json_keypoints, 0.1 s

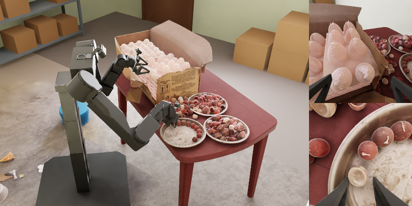R 475 -64 25, 26 17 -95, 71 -70 7, 40. L 360 240 264, 93 1 -37, 0 -100 -1, 99. Camera 172 -1542 1217, 11 82 -56, 99 -13 0
{"right": {"points": [443.6, -84.2, 138.6, 453.7, -42.8, 22.5, 496.2, -84.7, 26.7]}, "left": {"points": [248.4, 238.8, 308.7, 360.0, 180.0, 263.6, 359.5, 299.4, 264.5]}}

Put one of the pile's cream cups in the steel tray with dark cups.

{"right": {"points": [445.5, -84.0, 141.4, 455.8, -42.1, 25.5, 498.4, -84.2, 29.6]}}
